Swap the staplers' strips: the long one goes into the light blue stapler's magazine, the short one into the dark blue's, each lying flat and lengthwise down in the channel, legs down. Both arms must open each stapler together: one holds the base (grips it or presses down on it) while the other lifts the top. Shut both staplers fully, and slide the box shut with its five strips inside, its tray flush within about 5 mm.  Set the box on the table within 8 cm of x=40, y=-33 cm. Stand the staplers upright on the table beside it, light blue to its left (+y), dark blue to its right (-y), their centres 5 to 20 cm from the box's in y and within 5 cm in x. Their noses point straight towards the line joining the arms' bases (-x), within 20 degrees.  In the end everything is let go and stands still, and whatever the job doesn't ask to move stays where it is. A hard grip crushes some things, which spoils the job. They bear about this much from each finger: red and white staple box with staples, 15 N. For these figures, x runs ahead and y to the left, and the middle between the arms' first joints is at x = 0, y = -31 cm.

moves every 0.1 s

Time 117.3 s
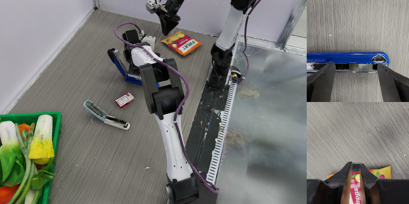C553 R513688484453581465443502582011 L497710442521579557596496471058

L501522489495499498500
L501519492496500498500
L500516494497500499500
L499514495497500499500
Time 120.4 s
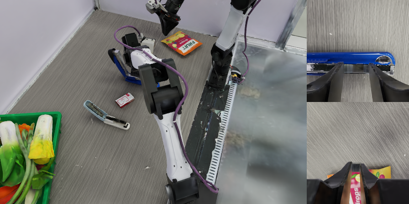C553 R513688484453581465443502582011 L496713442520579558596497471033

L505508491495500498493
L505508492495500498494
L505508492495500498495
L505508491495500498495
L505508491495500498506
L505508491495500498500
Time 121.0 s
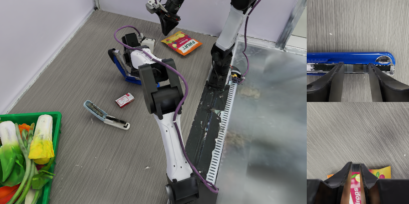C553 R513688484453581465443502582011 L496713442520579558596497471033

L505508492495500498500
L505508492495500498500
L505508492495500498500
L505508492495500498500
L505508491495500498500
L505508491495500498500
L503504494497500498500
L502500497498500499500
L501496499500500500500
L500491502502500500500
L500482503503500500500
L499473504505500501500
L499474504505500501500
L499474504505500501500
L499474504505500501500
L499474504505500501500
L499474504505500501500
L499475504505500501500
L499476504505500501500
L499476506506500501500
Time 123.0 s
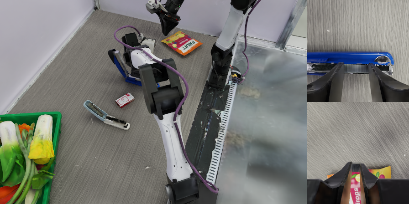C553 R513688484453581465443502582011 L496712441521580557596495471033

L498477508507500501500
L498481509506500501500
L498489508505500501500
L499497508503500501500
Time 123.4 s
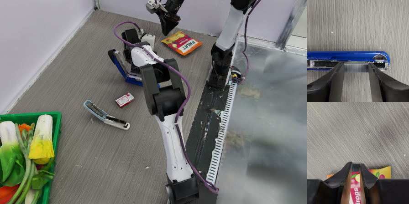C553 R513688484453581465443502582011 L496707441520578559596497472033

L499500507
L498500507
L498501506
L498501505
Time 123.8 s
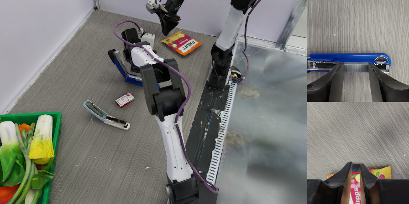C553 R513688484453581465443502582011 L496706442519577561596498472033

L499503503
L500505501
L500506499
L500506498
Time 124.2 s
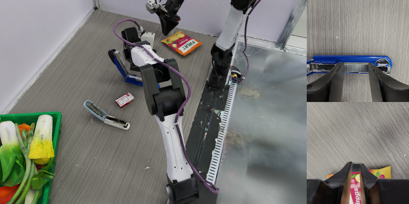C553 R513688484453581465443502582011 L496705443519576562596499472033

L500507498
L500506498
L500506498
L500506498
L500506498
L496495487
L491483475497501500500
R492506476505491497500 L482482449496501501500
R485512452509482493500 L474482425495502502500
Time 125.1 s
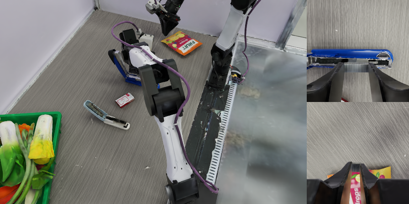C553 R512689481456582464439502580011 L493706437519578559596497472033

R478518432513475490500 L468479408496502503500
R478520429516475489500 L466476408498504505500
R478520437519478489500 L469479411498506505500
R476523441520480489500 L474486410496507504500
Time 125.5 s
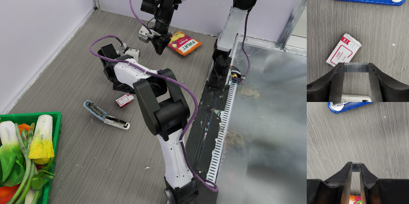C553 R506694454479591463415502553011 L480701411515581557597500475033

R473526444520480489500 L478495410495508503500
R468525447521479492500 L481500410495508502500
R473527465517485496500 L490508427496508501500
R480531480513491499500 L498514445498508500500
